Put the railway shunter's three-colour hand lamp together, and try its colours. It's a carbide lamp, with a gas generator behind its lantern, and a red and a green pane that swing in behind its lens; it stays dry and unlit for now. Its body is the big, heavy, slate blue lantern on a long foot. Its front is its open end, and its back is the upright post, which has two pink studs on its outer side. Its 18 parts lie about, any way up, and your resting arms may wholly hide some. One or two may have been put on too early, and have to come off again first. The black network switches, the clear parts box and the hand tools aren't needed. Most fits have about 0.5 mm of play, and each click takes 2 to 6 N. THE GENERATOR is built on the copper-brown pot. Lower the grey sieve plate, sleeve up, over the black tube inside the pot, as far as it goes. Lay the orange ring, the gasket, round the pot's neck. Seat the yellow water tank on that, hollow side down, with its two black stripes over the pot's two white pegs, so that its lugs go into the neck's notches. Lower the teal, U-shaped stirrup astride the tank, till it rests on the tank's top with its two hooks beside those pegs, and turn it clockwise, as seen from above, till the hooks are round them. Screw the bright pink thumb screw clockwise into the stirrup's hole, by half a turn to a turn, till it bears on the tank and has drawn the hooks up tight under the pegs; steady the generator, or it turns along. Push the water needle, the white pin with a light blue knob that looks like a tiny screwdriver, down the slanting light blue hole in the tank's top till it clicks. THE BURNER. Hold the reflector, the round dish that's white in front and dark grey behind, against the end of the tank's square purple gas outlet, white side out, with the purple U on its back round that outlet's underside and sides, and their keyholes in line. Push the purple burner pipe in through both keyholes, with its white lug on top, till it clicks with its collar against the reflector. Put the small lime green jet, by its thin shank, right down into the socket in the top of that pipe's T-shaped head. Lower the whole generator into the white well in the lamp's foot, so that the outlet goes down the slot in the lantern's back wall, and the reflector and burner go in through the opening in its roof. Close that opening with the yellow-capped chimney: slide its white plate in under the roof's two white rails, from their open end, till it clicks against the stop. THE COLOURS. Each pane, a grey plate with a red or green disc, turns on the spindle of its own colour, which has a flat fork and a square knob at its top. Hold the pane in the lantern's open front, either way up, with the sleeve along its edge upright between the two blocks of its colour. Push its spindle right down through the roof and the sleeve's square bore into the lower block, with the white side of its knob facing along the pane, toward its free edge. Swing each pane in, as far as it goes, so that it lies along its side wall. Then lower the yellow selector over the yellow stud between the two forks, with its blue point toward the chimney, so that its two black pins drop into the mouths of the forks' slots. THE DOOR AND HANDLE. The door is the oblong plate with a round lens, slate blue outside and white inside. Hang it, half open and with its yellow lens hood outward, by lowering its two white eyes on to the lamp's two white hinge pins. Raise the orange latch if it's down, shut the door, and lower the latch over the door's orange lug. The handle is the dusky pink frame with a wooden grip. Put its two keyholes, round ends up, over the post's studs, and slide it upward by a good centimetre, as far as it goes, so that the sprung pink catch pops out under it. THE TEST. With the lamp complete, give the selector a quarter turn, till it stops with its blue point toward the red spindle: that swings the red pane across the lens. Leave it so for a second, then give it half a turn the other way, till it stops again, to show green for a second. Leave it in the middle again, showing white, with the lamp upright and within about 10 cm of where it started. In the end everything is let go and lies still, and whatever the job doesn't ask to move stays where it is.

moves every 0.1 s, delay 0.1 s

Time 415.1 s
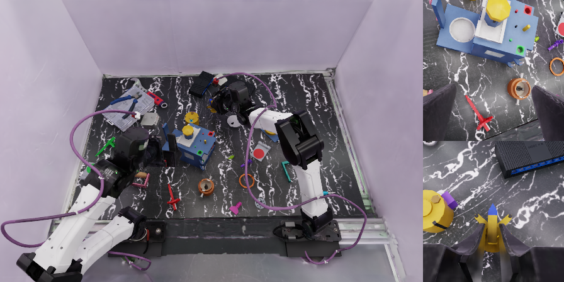C560 R495728423440540569575499566015 L462685350535556575593474476087

R507511514501505503490
R504507511502505503490
R503506509502504503490
R504505507501504502490
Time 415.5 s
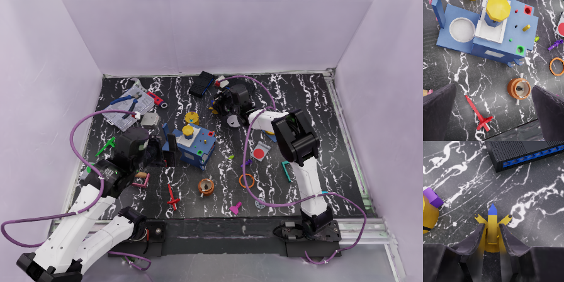C560 R496734426441539570576499565015 L462685350535556575593474476087

R504506505500504502490
R505508504499504502490
R505508504499504502490
R505512503498504501490
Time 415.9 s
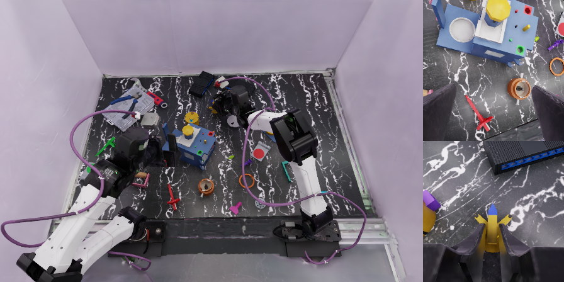C560 R496734427441537571576498565015 L462685350535556575593474476087

R506513502498504501490
R506512502498503501490
R506509501498503501490
R506507501498503501490
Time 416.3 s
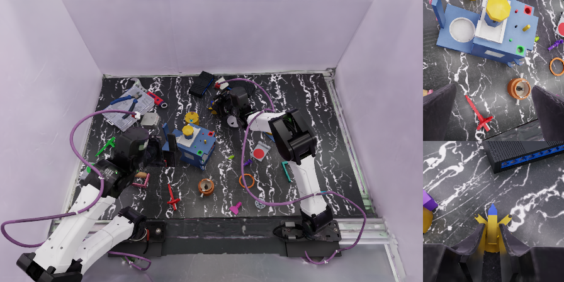C560 R496736428441537572577498564015 L462685350535556575593474476087

R506507501497503501490
R506507500497503501490
R506507500497503500490
R506507500497503500490
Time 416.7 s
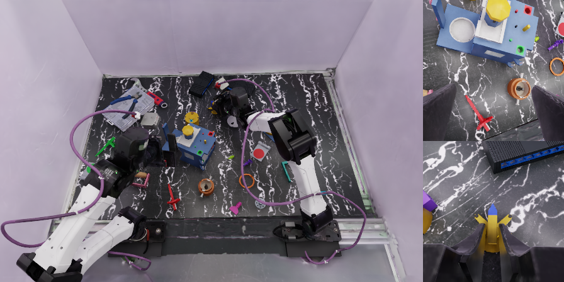C560 R496737428441537572577499564015 L462685350535556575593474476087

R505506499498503500490
R504506499
R503505498
R501502499
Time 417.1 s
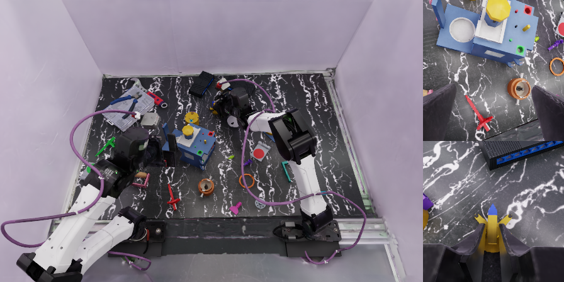C560 R497738428442538573578500562015 L462685350535556575593474476087

hold
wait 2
R499499500500499500527
R499499500500499500527
R499499500500499500525
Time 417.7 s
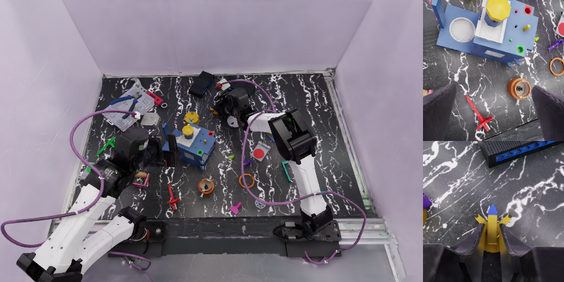C560 R497738428443538573579500562016 L462685350535556575593474476087

hold
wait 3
R503491497
R507483493
R510475489
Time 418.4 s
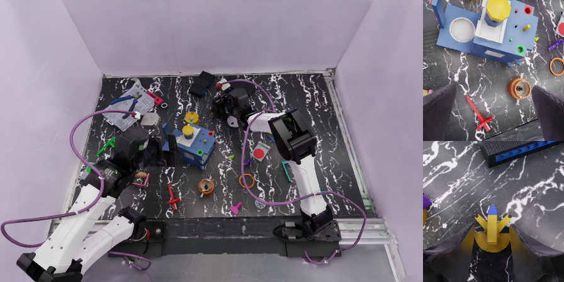C560 R497739428443538573579500562041 L462685350535556575593474476087

R511464486
R506460491
R502464495503500502500
R500477496
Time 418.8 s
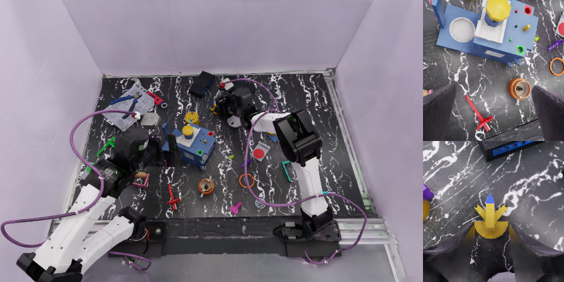C560 R501734425444539573579500561041 L462685350535556575593474476087

R500489495
R500492495
R500491496
R500490496
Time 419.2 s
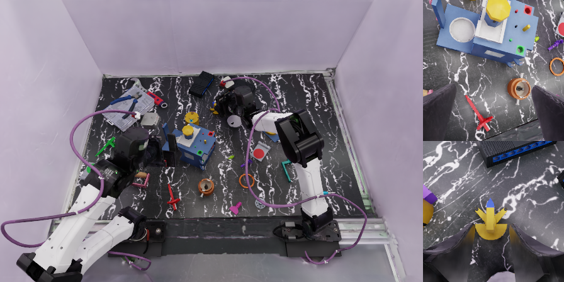C560 R501733425444539573579500561041 L462685350535556575593474476087

R499489498
R499490499
R498495500
hold
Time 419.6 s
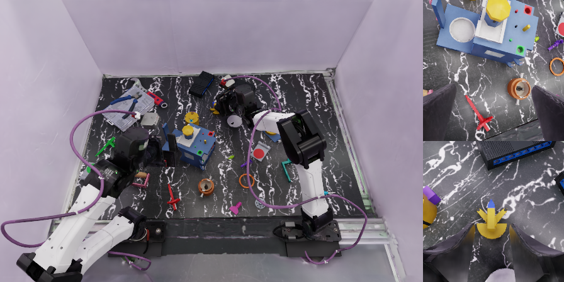C560 R501729425444538573579500561041 L462685350535556575593474476087

R499503499
R499503500
R500503500
R499503500
R500503500
R499503500
R500503500
R500503500
R500502500
R506493499 L503494506503501500480
R512484498499501499500 L506488511505502500480
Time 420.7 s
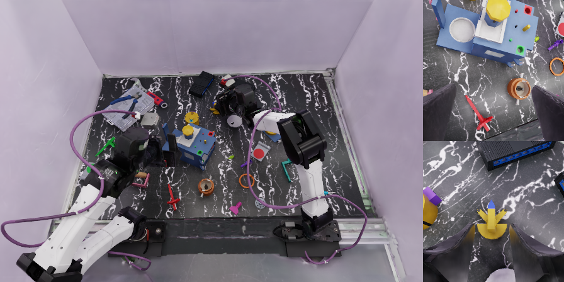C560 R501729424444538573580500561041 L462685350535556575593474476084

R523475497498502498500 L510487520510504501485
R534464497498504497500 L514486528515505500500
R540459498499505497500 L516484532519506499500
R542461496499505496500 L517489533521506500500
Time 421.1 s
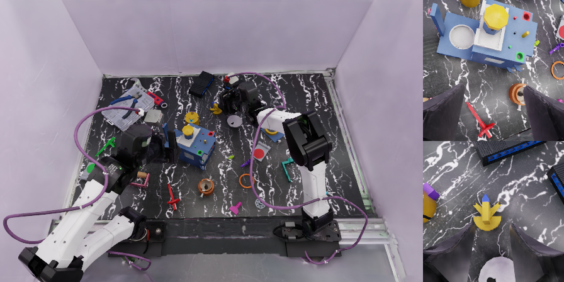C560 R505726423445541573580501559041 L464685353536555575593476473067

R542470491497504495500 L517493532521506500500
R541480488496503493500 L516492532521506500500
R542483485495503493500 L515492530522506500500
R543483484495503493500 L515491529523505500500
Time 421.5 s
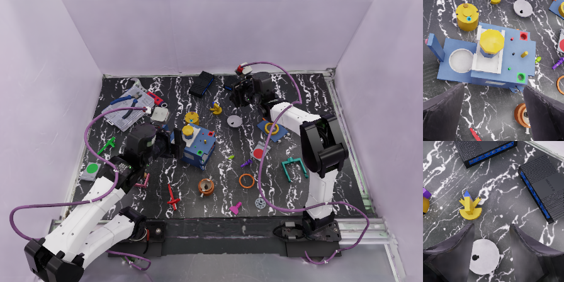C560 R517714423451542576584501554041 L468686361539545580592481466067

R542482483495503493500 L514492527523505500500
R542482480495502493500 L513491525524505499500
R542483478495502493500 L513492524524505499500
R541486476495502493500 L512494522524504499500
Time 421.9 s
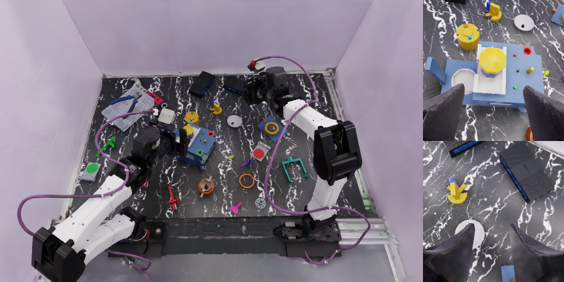C560 R531706419457548577587500549041 L471691369542533585591490459067

R540487474494502493500 L510493520522503499500
R540489472494502494500 L509492517519503498500
R538490471494502494500 L508490514517502498500
R538492468493502494500 L506487510514502498500
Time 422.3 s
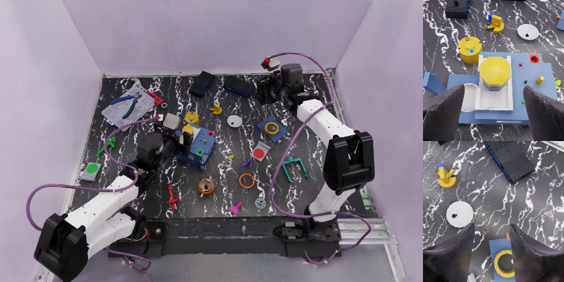C560 R543700412463552577589499545041 L473695373544523587590497456067

R537492467493502494500 L505486507511502498500
R535493466493502494500 L504485504509501498500
R534495463493502495500 L503487502507501498500
R533497461492502495500 L502491501505501499500
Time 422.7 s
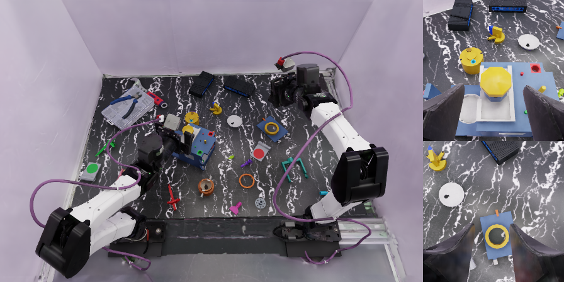C560 R552696405468556576591498541041 L474694375544516588589499455067

R532499461492502495500 L502494500503501499500
R531499459492502495500 L502496500
R529501457492502495500 L502497500
R527503456491502496500 L501499499
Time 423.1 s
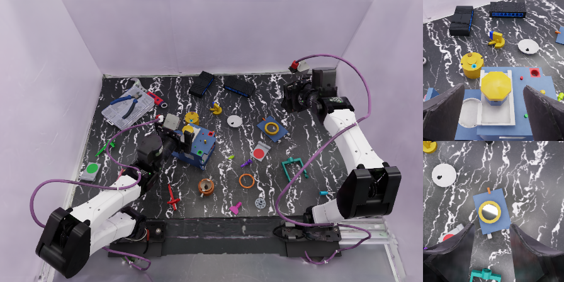C560 R563692394474561575594497535041 L474692376545513589589499455067

R525504455491502496500 L501500499
R524505454491502497500
R522507454490501497500
R520509452490501497500
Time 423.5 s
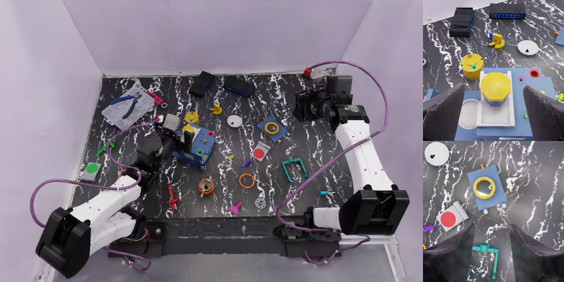C560 R571690381479565573595497530041 L474692376545512589589500455067

R518511451490501497500
R516513450490501498500
R513515452490501498500
R510515457491501499500
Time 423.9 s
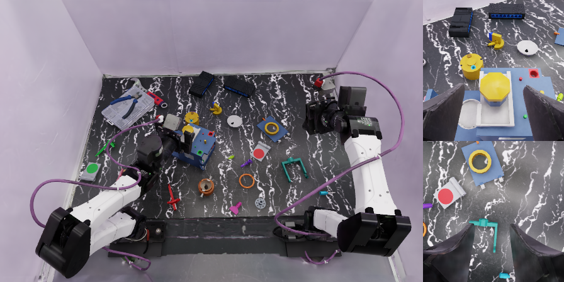C560 R577689368484569570597497526041 L474692376545512588589500455067

R506517462491500499500
R505517468491500499500
R504515474492499499500
R503512482494498499500
